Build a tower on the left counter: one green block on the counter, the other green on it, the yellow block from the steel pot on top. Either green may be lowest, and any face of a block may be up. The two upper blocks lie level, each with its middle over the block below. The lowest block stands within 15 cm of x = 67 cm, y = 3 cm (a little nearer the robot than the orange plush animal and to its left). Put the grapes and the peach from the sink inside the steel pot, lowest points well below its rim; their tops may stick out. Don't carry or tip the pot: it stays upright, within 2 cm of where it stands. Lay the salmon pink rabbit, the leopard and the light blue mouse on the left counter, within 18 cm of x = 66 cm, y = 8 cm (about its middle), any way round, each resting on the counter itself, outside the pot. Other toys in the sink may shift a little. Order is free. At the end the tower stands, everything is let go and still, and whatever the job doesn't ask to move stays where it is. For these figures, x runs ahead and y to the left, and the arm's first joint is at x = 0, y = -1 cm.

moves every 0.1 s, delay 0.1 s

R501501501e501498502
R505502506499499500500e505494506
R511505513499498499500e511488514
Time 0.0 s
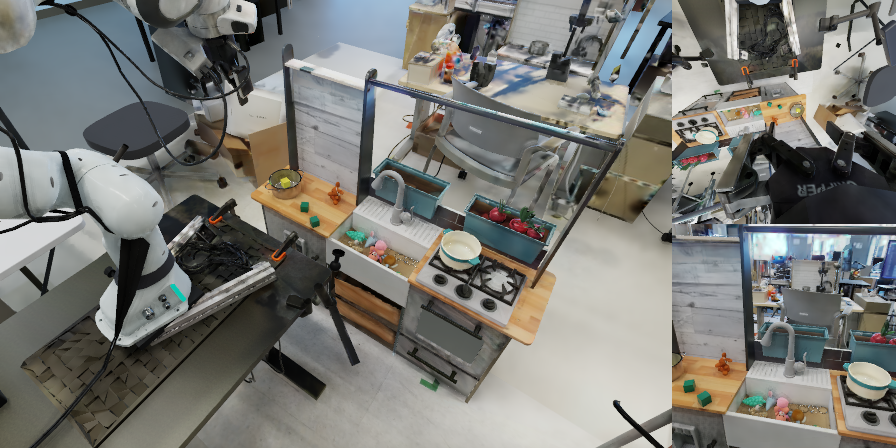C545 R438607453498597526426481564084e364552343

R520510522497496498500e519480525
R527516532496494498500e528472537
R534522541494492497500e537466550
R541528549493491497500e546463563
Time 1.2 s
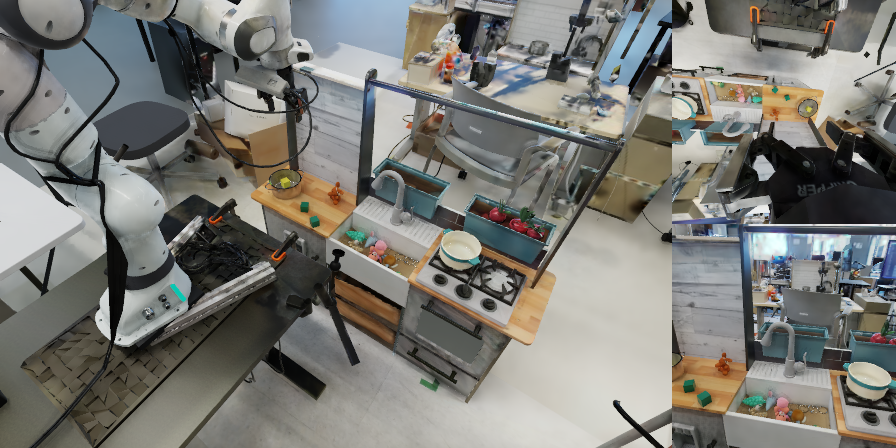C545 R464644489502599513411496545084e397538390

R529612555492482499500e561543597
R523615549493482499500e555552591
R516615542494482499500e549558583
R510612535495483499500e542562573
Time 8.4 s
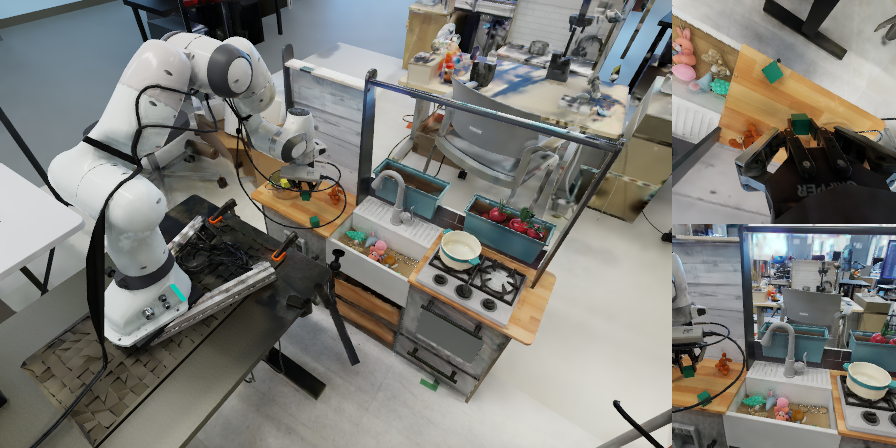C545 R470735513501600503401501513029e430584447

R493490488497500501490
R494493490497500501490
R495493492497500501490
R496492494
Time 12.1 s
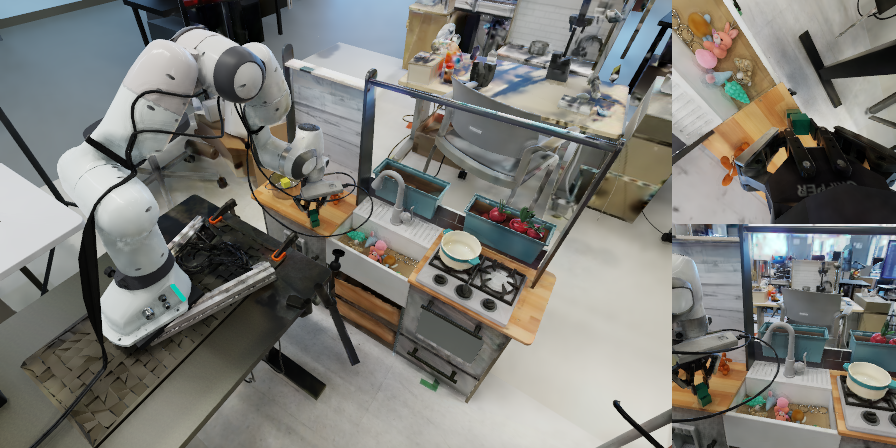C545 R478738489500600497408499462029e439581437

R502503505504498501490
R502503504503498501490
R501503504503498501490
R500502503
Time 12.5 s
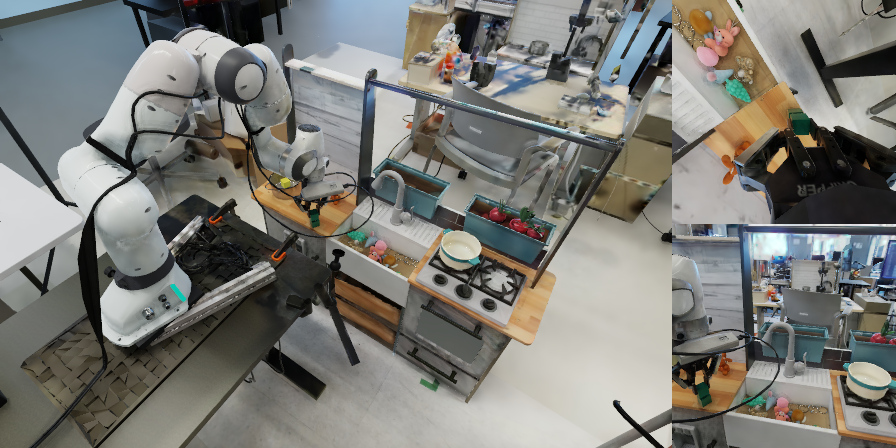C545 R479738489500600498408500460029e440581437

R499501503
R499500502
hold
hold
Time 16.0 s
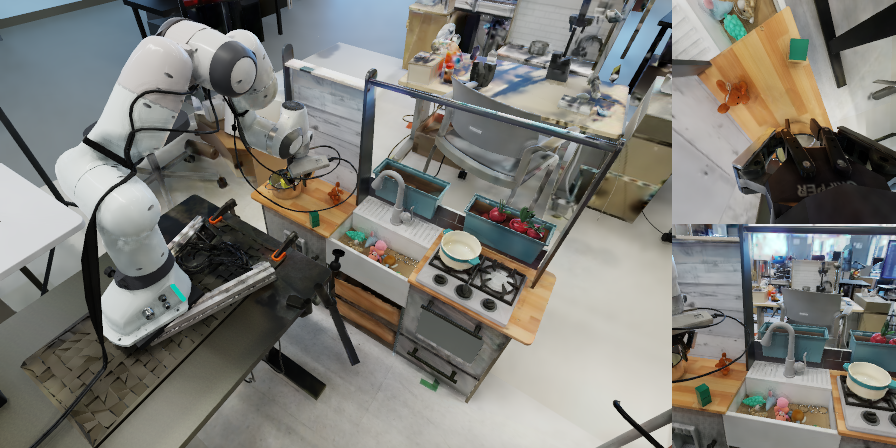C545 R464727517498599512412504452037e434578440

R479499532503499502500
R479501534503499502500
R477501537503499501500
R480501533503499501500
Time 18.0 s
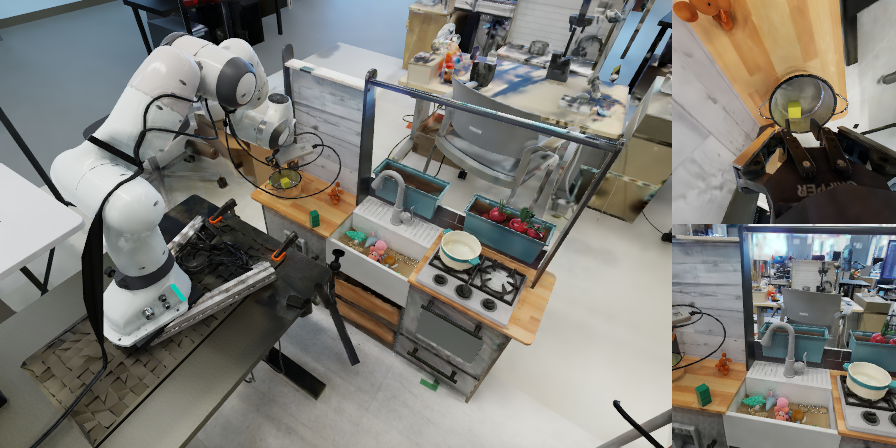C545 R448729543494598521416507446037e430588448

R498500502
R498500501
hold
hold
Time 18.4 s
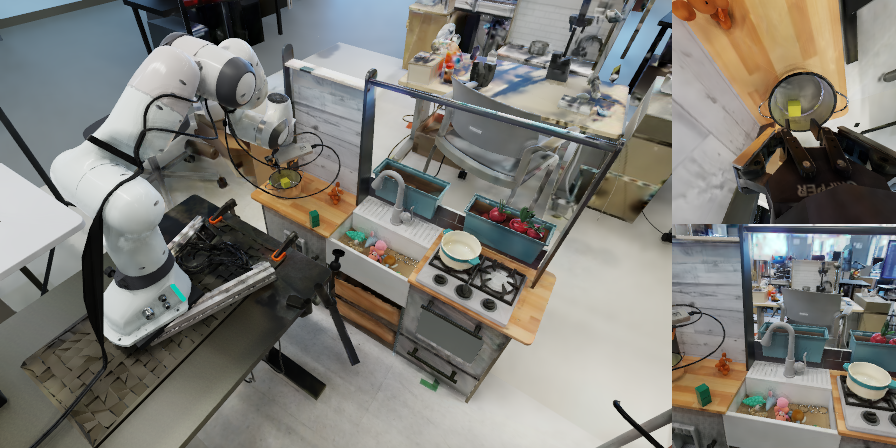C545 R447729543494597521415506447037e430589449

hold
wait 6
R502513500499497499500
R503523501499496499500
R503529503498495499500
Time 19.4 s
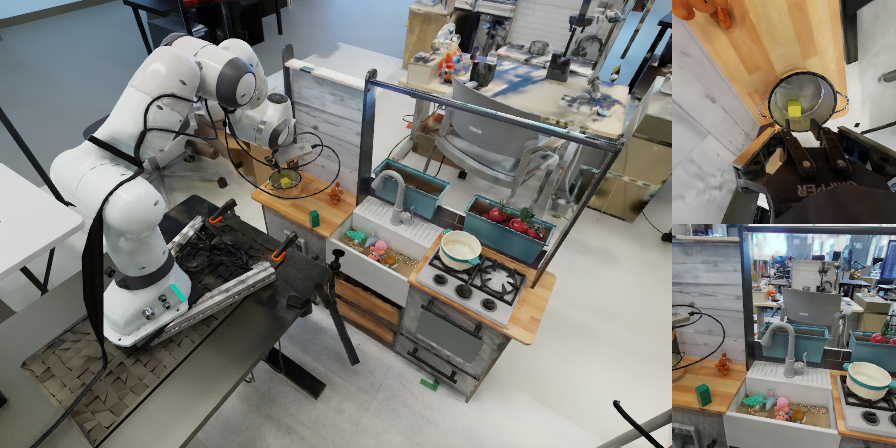C545 R447730543494598521415507447037e430590449

R503529504498495499500
R502526506499496499500
R502521506500496499500
R501516506500496499500
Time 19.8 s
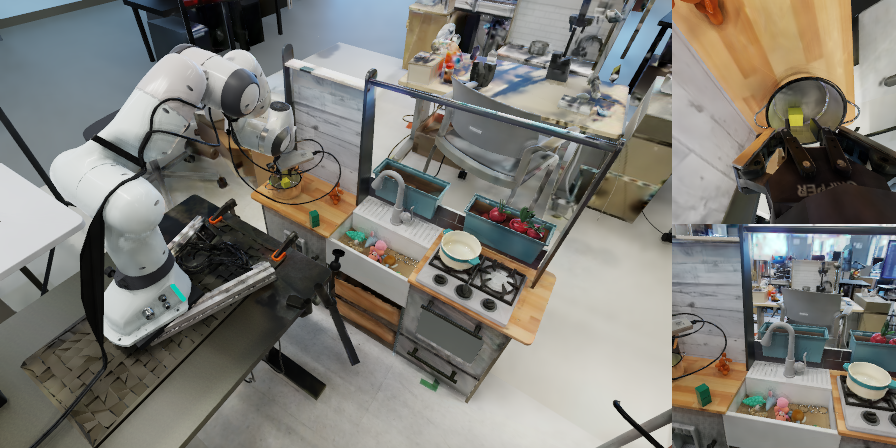C545 R448738543494598519416506446037e431596451

R501512506500497499500
R501510505500497499500
R501509504500497499500
R501510503500497499500
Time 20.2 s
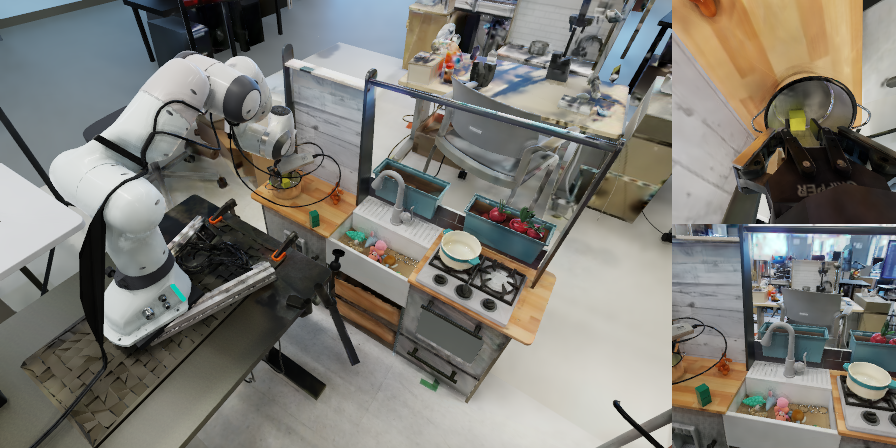C545 R448742544494598519417506445037e430599452

R501509502500497499500
R501507502501497499500
R501504502501497499500
R501502502501497499500
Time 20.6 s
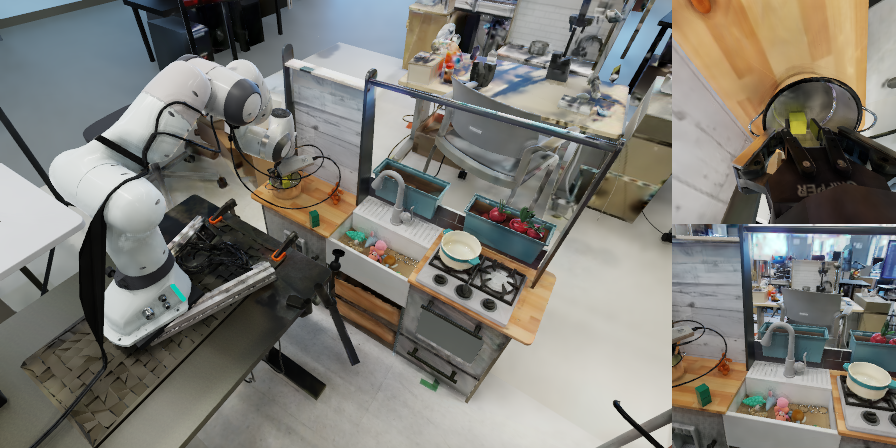C545 R447744544494598519417506445037e430602453

R501500502501497499500
R501500502501497499500
R501500502501497499500
R501500502
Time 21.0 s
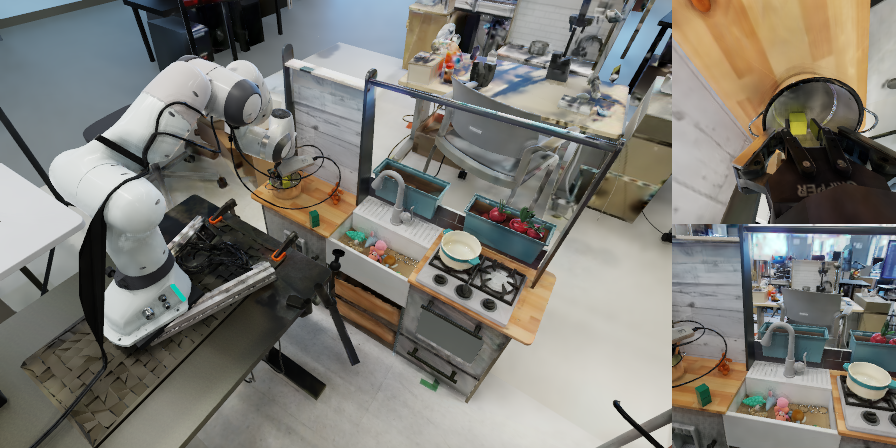C545 R448745544494598519417506444037e430602453

hold
hold
hold
hold
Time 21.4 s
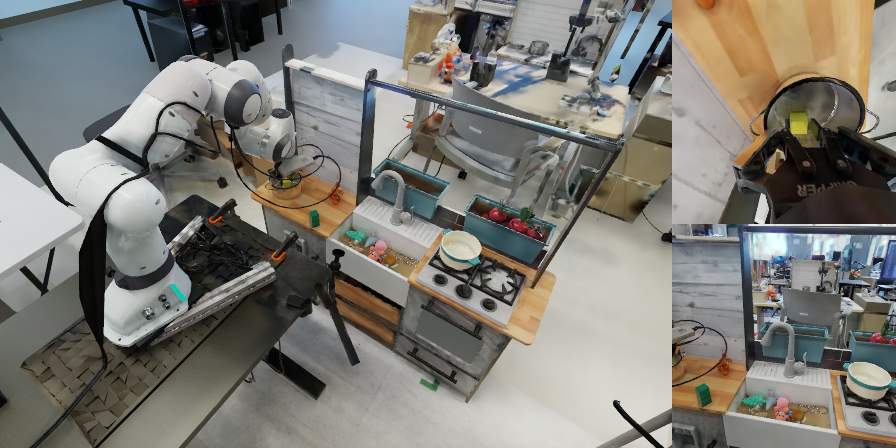C545 R448745545495598519418507443037e430602453

R500500501500501500462
R500500500500501500462
R500500500500501500465
R499500500500501500471
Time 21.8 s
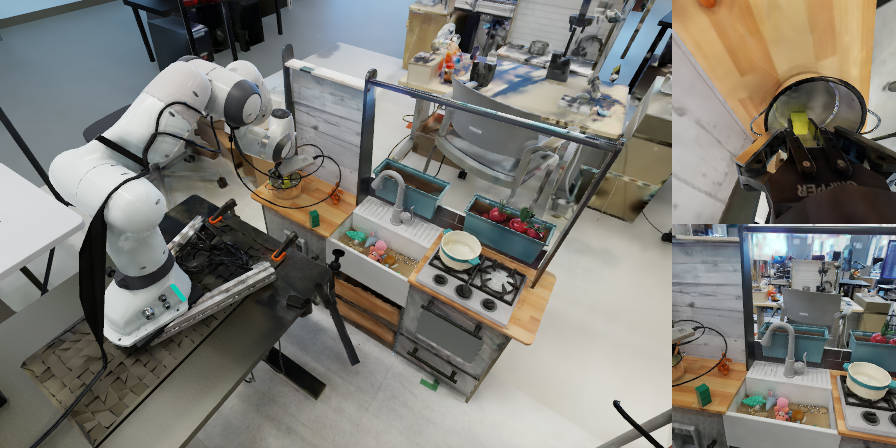C545 R448745545495598519418507443028e430602453

R499500500500501500471
R499500500500501500471
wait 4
R500489498
R500478497
R500455495
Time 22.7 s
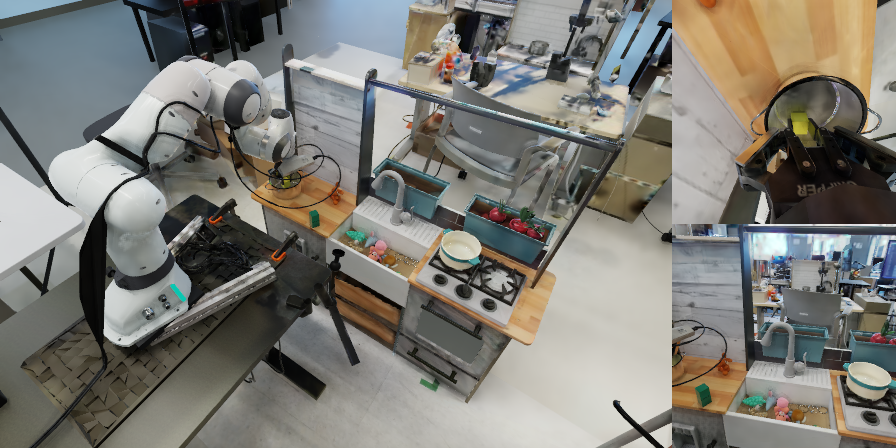C545 R448744545495598520418508443028e430602453

R500434492
R498441488
R495456484497500502490
R493475481497499503490
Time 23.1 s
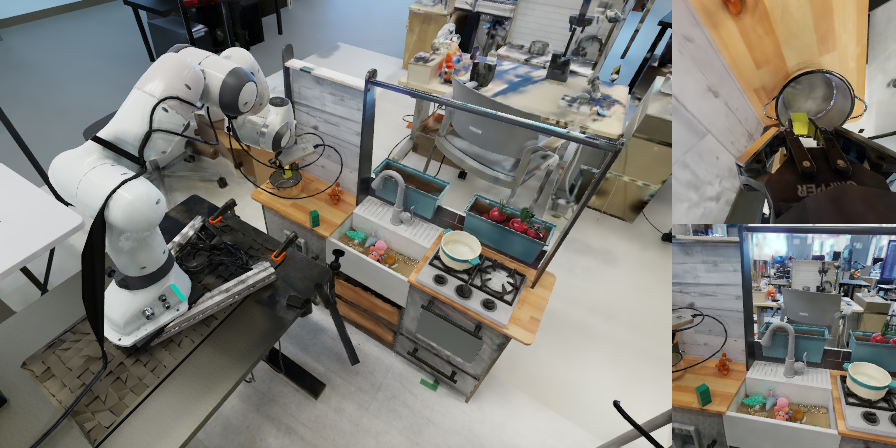C545 R450732548497597522418511444028e429595452

R493489482497499503490
R493494484497499503490
R494494486498499503490
R495492490498499503490
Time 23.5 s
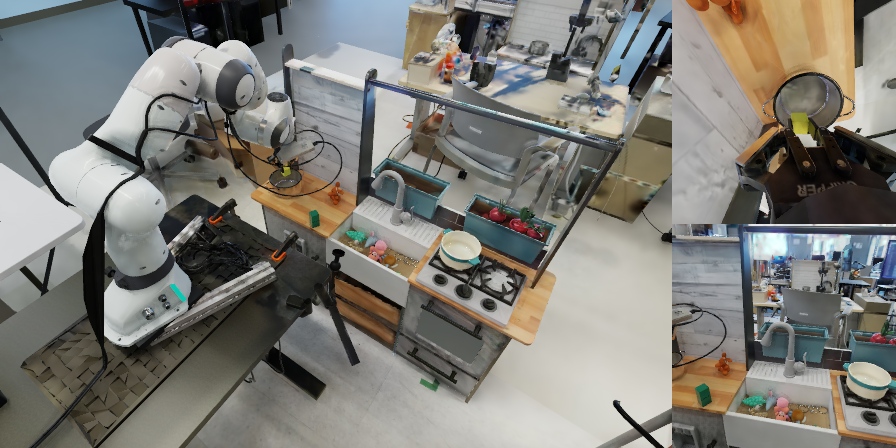C545 R449730545497598521418509444028e429590450

R497491493
R499493497
R500496499
hold
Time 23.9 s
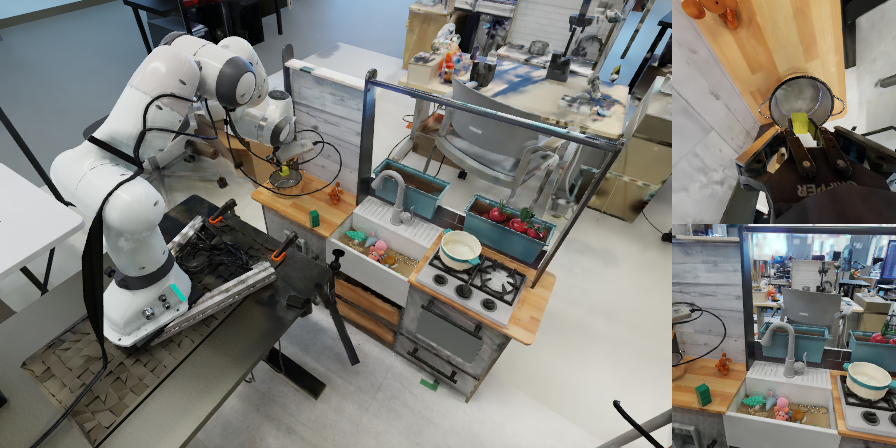C545 R448727543494598519418506444028e430588448

R500503501
R500504501
R501503502
R501503502
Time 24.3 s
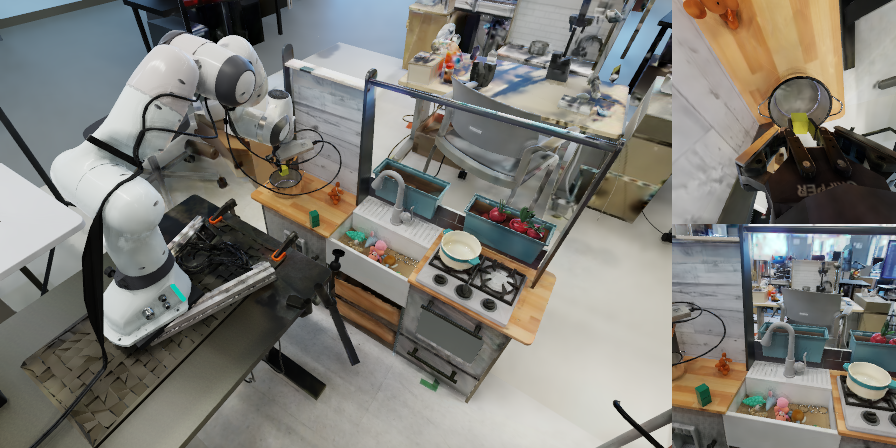C545 R448727543494598519418506443028e430587448

R501503503
R501503503
R501503503
R501503503
R508495491500502500490
R514488480500503500490
R517483474500504500490
R520481464500504501490
R520479458500504501490
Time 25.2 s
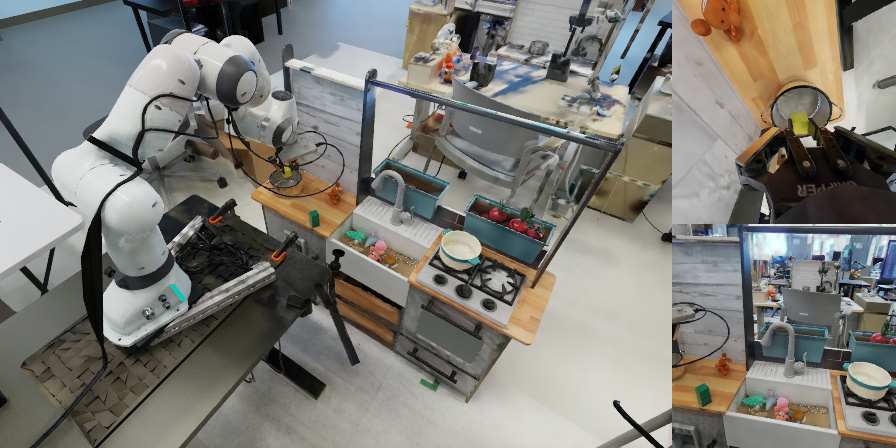C545 R451727540494598518417505445028e431587447

R519480455500504501490
R518482452500504501490
R517484452500504501490
R516485453500504501490
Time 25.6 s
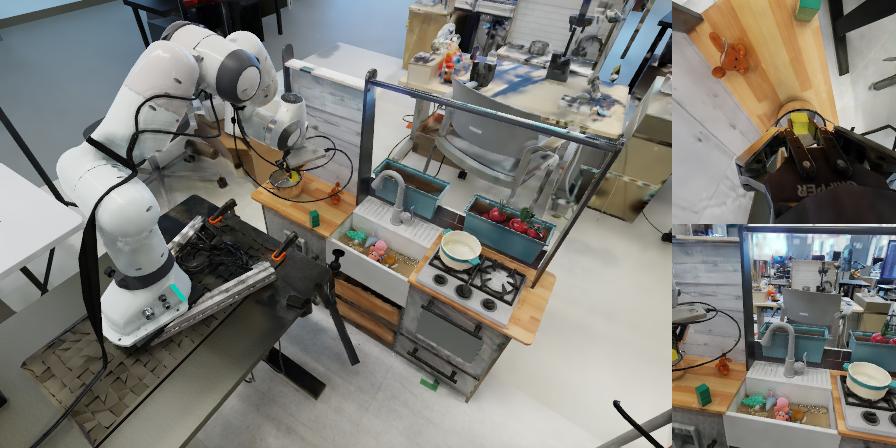C545 R460724527493598517414503449028e436581440

R516486453501504500490
R517486453501504500490
R516486454501504500490
R517488454500504501490
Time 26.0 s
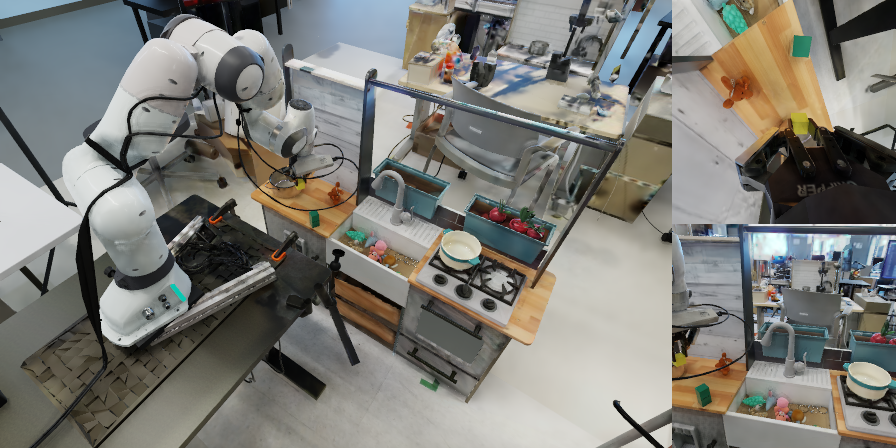C545 R467723515493598517412502453028e440576433

R518489454500504501490
R518490456500504500490
R517495459500504500490
R513499464501503500490
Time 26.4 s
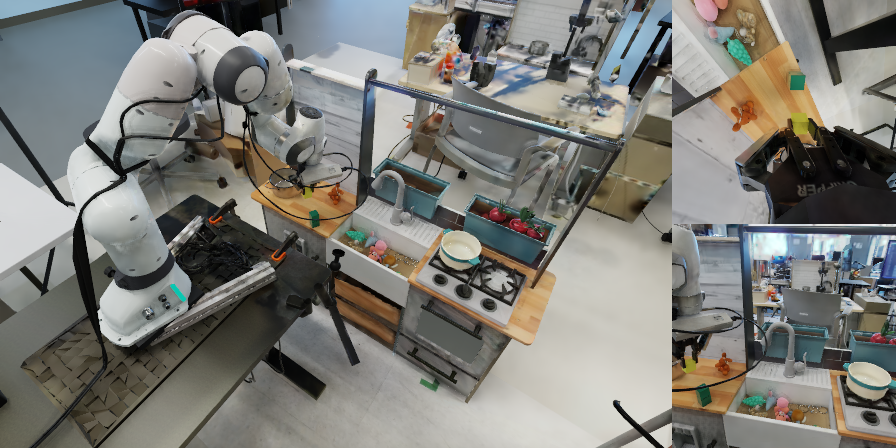C545 R474722502492598516410500456028e443573426

R510501470501503500490
R507501476
R504503483
R502504489
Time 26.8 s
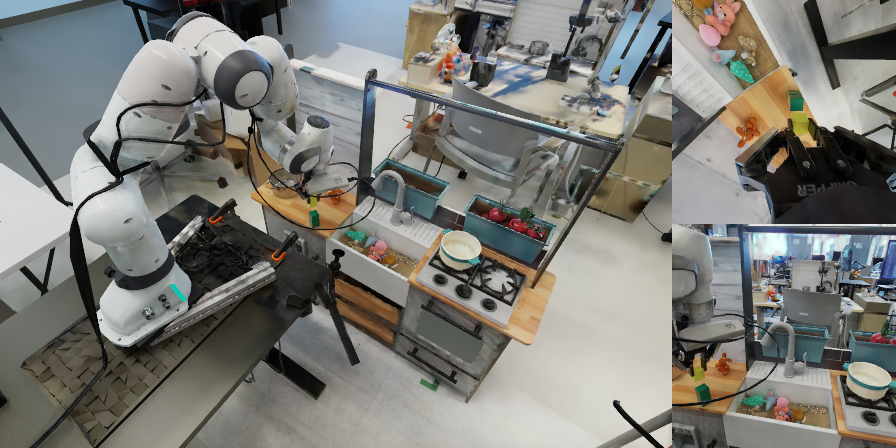C545 R478724493491598516409498459028e446573422

R500505493
R500507495
R501507495
R501508495
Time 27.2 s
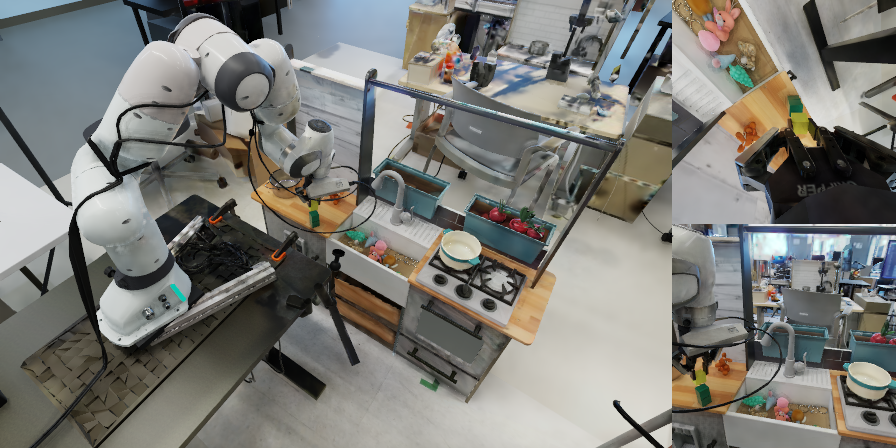C545 R479726490491598516409498459028e447573421

R500509496
R500509496
R500506497
R501504498
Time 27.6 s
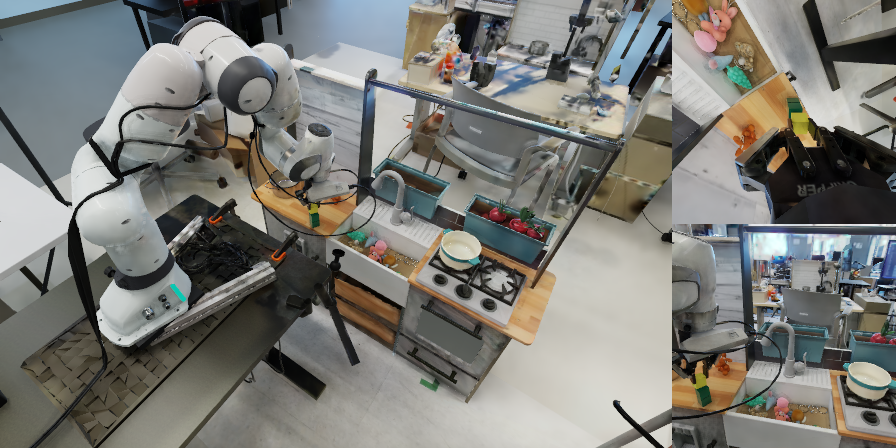C545 R479728489491598516409498459028e448575421

R502501498
R503500498
R503500498
R503500498
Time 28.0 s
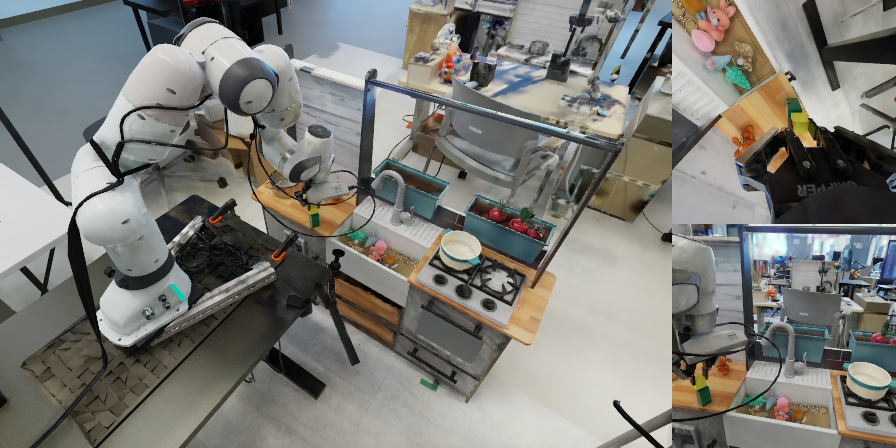C545 R478729489490598516409498459028e449575421

R502500497
R500501497
R500500498
hold
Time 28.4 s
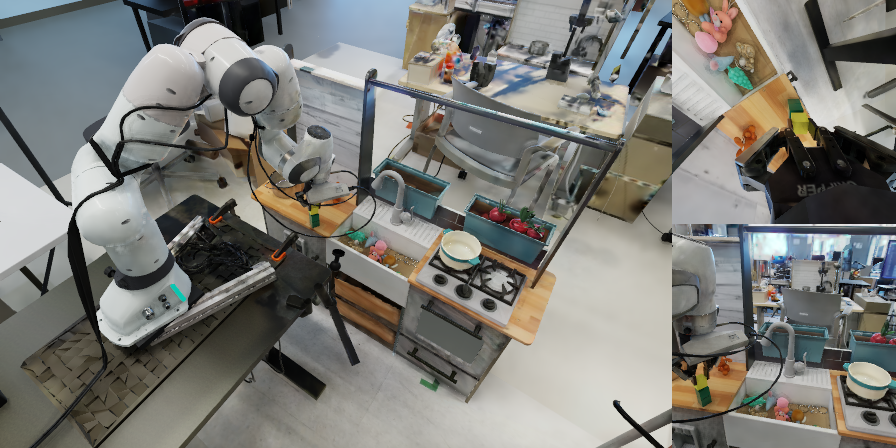C545 R479729489492598517409499459028e449575421

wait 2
R501502500
R501504501
R501504501500500500520
R501504501500500500520
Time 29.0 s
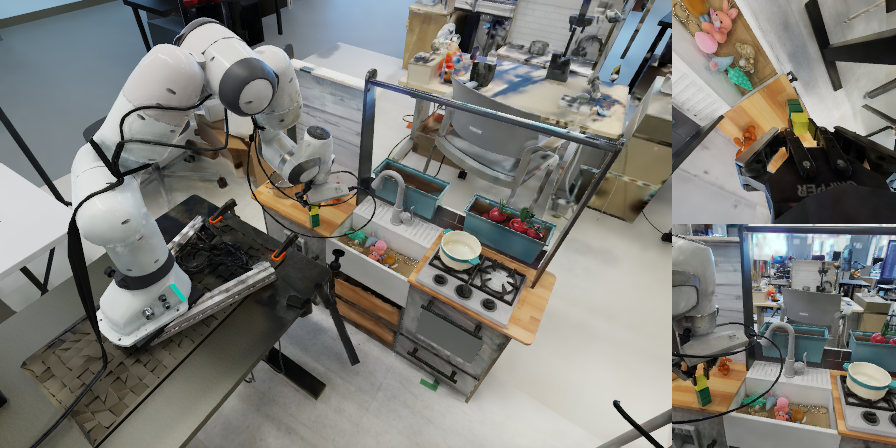C545 R479729489492598517409500459028e449575421

R501503502500500500520
R501503502500500500515
R501503502500500500506
R501502502
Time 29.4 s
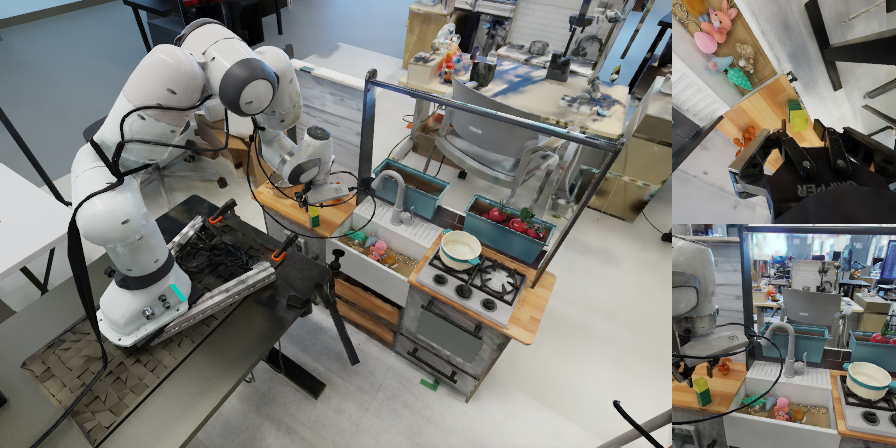C545 R479730489492598517409500459049e449576421

R501502502
R502501502
R502501502
R502500502
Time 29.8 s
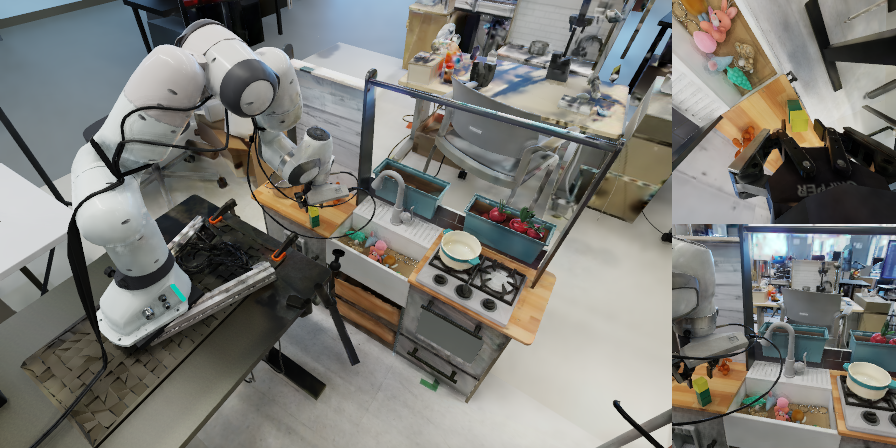C545 R479730489492598517409500459049e449576421

hold
hold
R500486497
R500472494
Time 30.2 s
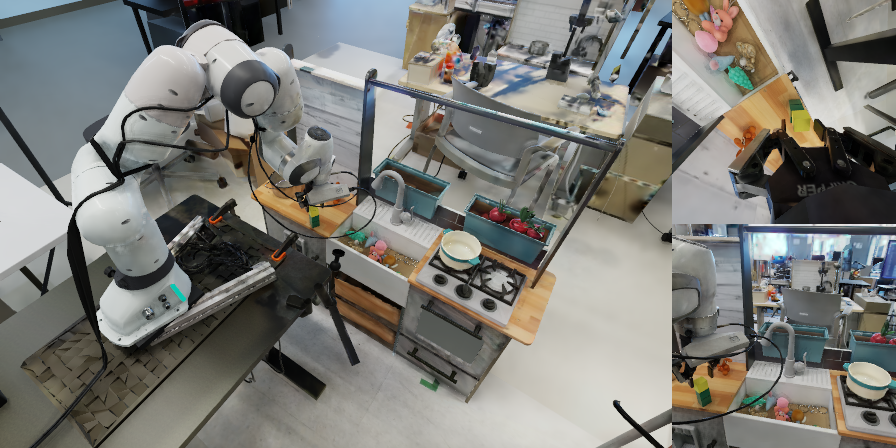C545 R480730489492598518409500459049e449576421

R514468491500504501500
R526467488501508501500
R531471486501510502500
R535479486501512503510
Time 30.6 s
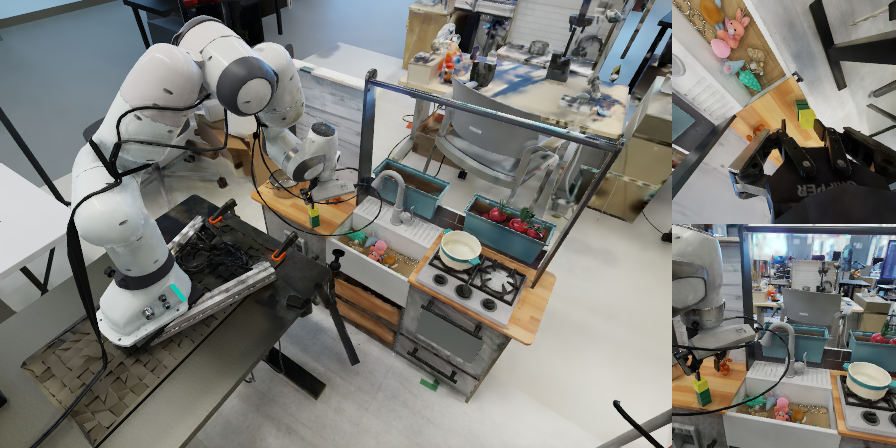C545 R486725488495598519407502462049e449574419

R536485490502512504510
R537489493503512505509
R525493498503510505500
R527496500503510505500
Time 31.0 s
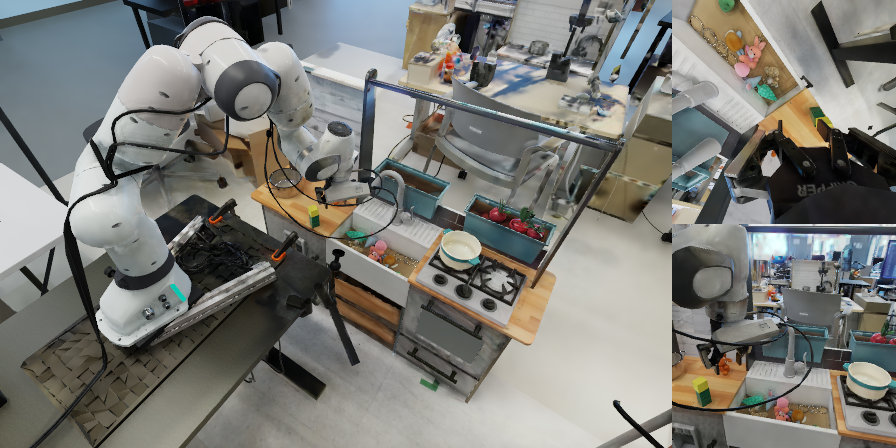C545 R500721483497598521404503472059e451573414

R530499501503510505500
R536500501504511505500
R528500501503509504500
R531502500504510504500
